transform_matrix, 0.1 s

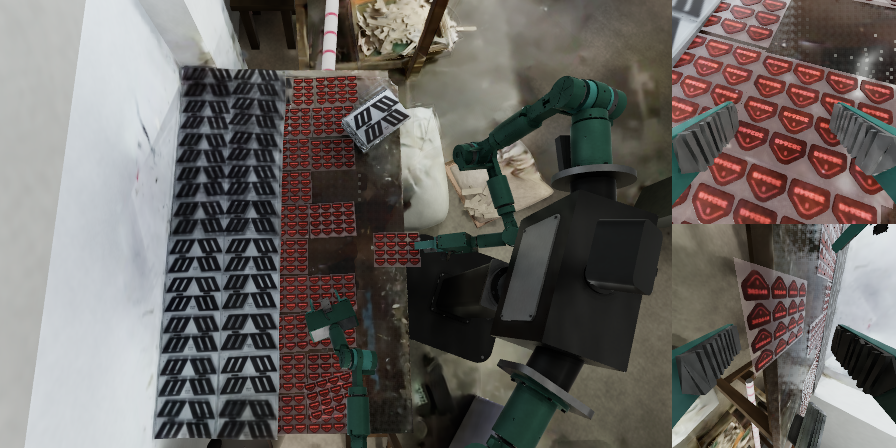R 212 -67 49, 79 30 -53, 50 18 85, 80. L 471 209 31, 40 -46 -79, -77 -64 -1, 80. Camera 408 244 1471, 8 -20 -98, -94 -34 0
right matrix: -0.352 0.498 0.793 0.212 0.936 0.180 0.302 -0.067 0.008 0.848 -0.529 0.049; gripper: 0.080
left matrix: 0.504 -0.765 0.400 0.471 -0.608 -0.644 -0.465 0.209 0.613 -0.009 -0.790 0.031; gripper: 0.080

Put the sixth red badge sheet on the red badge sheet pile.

right matrix: -0.350 0.497 0.794 0.217 0.937 0.182 0.300 -0.065 0.005 0.849 -0.529 0.039
left matrix: 0.505 -0.765 0.400 0.471 -0.608 -0.644 -0.464 0.209 0.613 -0.009 -0.790 0.031
